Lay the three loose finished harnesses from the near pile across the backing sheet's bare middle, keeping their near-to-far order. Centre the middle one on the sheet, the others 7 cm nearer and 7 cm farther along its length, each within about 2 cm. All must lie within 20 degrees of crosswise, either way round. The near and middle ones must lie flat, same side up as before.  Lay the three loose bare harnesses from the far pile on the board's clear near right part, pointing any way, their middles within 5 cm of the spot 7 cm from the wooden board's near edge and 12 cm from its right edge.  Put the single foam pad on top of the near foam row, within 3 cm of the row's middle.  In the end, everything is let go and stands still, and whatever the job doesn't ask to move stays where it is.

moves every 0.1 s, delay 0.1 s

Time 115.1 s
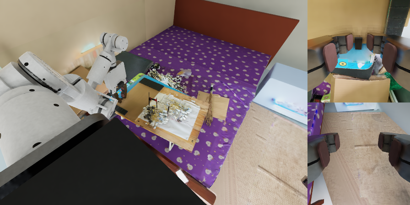C550 R702706280554568550568500427101e592647162 L439702424502600498446499416043e422630357 E545550

hold
hold
hold
hold
hold
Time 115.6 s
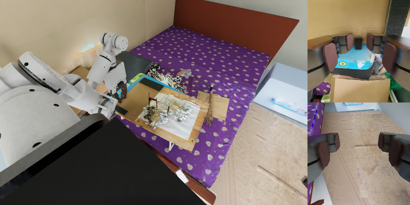C550 R702706280554568550568500427101e592647162 L439702424502600498446499416044e422630357 E545550

hold
hold
hold
hold
hold
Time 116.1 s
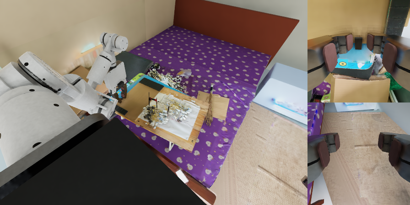C550 R702706280554568550568500427101e592647162 L439702424502600498446499416045e422630357 E545550

hold
hold
hold
hold
hold
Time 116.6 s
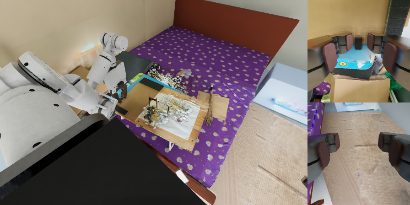C550 R702706280554568550568500427101e592647162 L439702424502600498446499416045e422630357 E545550

hold
hold
hold
hold
hold
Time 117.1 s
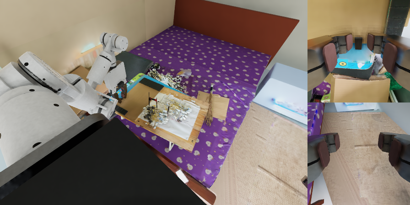C550 R702706280554568550568500427101e592647162 L439702424502600498446499416045e422630357 E545550

hold
hold
hold
hold
hold
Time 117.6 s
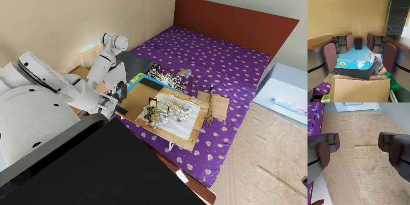C550 R702706280554568550568500427101e592647162 L439702424502600498446499416044e422630357 E545550

hold
hold
hold
hold
L501501501500500500493
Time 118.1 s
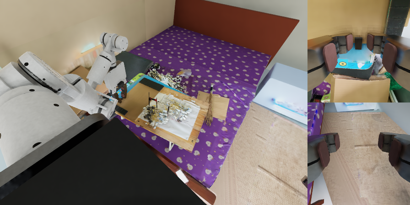C550 R702706280554568550568500427101e592647162 L439702424502600498446499416043e422630357 E545550

L502502502500500499494
L501502502500500499494
L501502501500500500495
L500501500500500500496
L500501500499499500494
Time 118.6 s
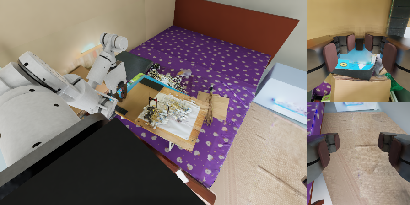C550 R702706280554568550568500427101e592647162 L440703425503600498446500416025e422630357 E545550

L500500500500499500506
hold
L504490496
L509480494
L508483483502500503500
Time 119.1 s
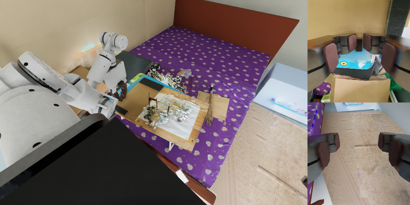C550 R702706280554568550568500427101e592647162 L441700425503600498447500415022e423631357 E545550

L505490472504500506500
L504498463505501508500e517523467
L502502460506501509500e541526454
L502503460505500509500
L506504459505499508500
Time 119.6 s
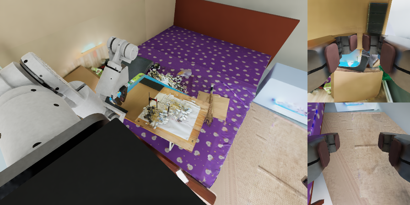C550 R702706280554568550568500427101e592647162 L440696409488599507446500416022e436638343 E545550

L509510469502499504500e594488437
L508516473e543493459
L505509489
L501502497
hold
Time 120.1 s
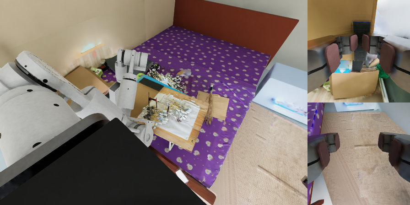C550 R702706280554568550568500427101e592647162 L444700399484598510446499416022e468637321 E545550

hold
hold
hold
hold
hold
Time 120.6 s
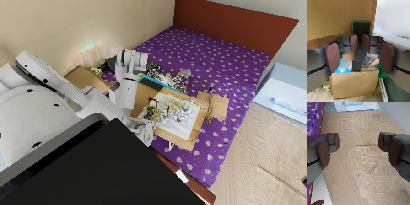C550 R702706280554568550568500427101e592647162 L444700399484598510446499416022e468637321 E545550

hold
hold
hold
hold
hold
